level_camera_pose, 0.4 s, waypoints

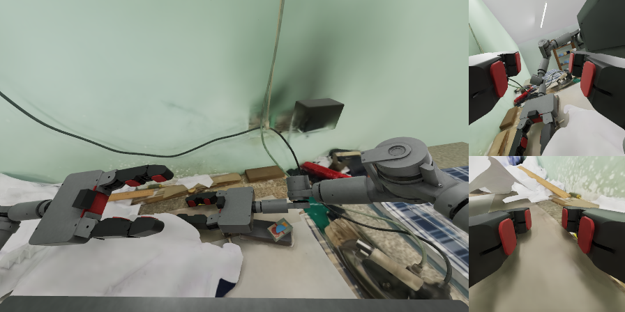R -204 567 413, -95 26 16, 17 5 98, 74. L -179 300 256, 98 -18 -3, 5 41 -91, 106. Base. Camera 597, 0 58 82, 100 0 0
R449642353405526516517505598074 L455575314598482497505541409106 B500500500

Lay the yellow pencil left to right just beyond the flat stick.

R449643353405526515517505598074
